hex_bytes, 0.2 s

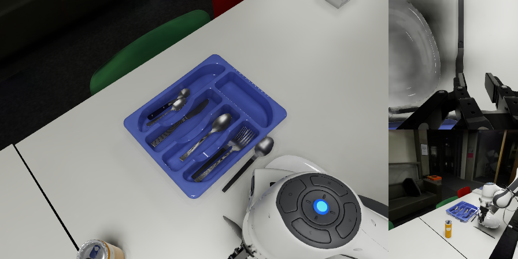R 109 613 67, -1 100 2, -76 1 -65, 30. Camera 728, 0 89 45, 100 0 0

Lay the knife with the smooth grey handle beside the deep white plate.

80480381080D7FC801A5A
